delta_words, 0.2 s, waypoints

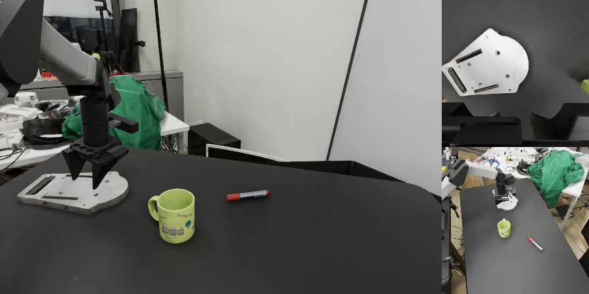R -318 354 536, -13 99 6, 91 14 -38, 62. Camera 464, 2 43 90, 100 -4 0

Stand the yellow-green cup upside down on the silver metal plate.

R right 15 down 5 near 10 tipnear 6 cw 16 tipright 6 close 1
